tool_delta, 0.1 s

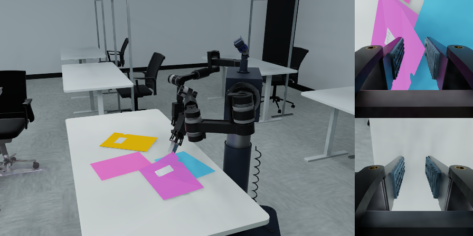R 7 810 1947, -4 100 -2, -90 -5 -44, 28. L -30 780 1589, -37 80 -48, 38 60 70, 27. Base. Head 0 36. Camera 860, 0 34 94, 100 0 0

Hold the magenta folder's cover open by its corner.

R500500500500500500502 L501482490500492499486 B500500500
